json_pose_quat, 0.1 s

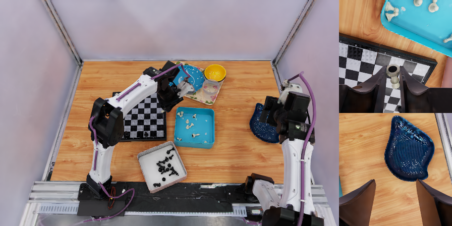R 254 -369 221, 73 -18 -65, -24 -97 0, 60. L 355 36 113, 11 -34 -93, -94 -34 1, 17. Camera -169 11 958, 51 2 -86, 2 -100 -2
{"right": {"position": [0.254, -0.369, 0.221], "rotation": [0.052, 0.902, -0.110, 0.414], "gripper": 0.060}, "left": {"position": [0.355, 0.036, 0.113], "rotation": [0.111, 0.805, -0.565, 0.146], "gripper": 0.017}}

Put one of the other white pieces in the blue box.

{"left": {"position": [0.343, -0.037, 0.113], "rotation": [0.087, 0.862, -0.475, 0.152], "gripper": 0.000}}
